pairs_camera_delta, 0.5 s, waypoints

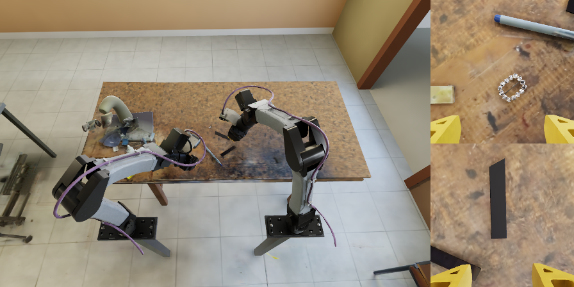R 81 -49 1050, -35 30 89, 48 -76 44, 37. L -109 54 981, 31 6 95, 79 53 -29, 54. Camera 947, 1 -50 -86

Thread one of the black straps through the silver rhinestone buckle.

R: position x=-10 y=-3 z=-2 rotation rx=+0.0 ry=-2.3 rz=-0.8 grip=-1 | L: position x=+7 y=-2 z=+0 rotation rx=+0.9 ry=+1.8 rz=+0.4 grip=-2
